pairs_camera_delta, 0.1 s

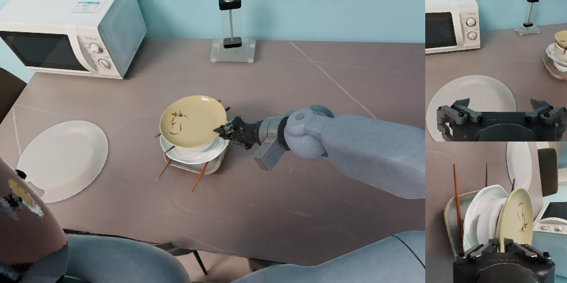R 13 -26 824, -62 -4 79, -55 -70 -46, 12. L -558 81 749, 45 -31 84, 88 32 -35, 103. Camera 858, -11 -54 -84

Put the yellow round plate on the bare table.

R: position x=+0 y=+0 z=+0 rotation rx=-0.4 ry=+0.0 rz=+0.1 grip=-12
